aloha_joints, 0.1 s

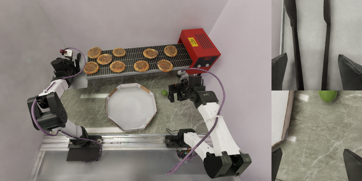R joints 3 55 54 -49 -12 -8, 240 -256 198, 61 25 -75, 30 -95 -7, 85. L joints 17 92 59 15 10 14, 471 427 204, 94 11 -31, 6 -98 -18, 71. Camera -121 -3 856, 51 -1 -86, -1 -100 1
[0.293, 1.598, 1.026, 0.257, 0.173, 0.242, 0.83, 0.058, 0.954, 0.940, -0.849, -0.216, -0.133, 1.00]

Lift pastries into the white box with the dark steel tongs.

[0.302, 1.615, 0.981, 0.318, 0.185, 0.248, 0.82, 0.058, 0.954, 0.940, -0.849, -0.216, -0.133, 1.00]
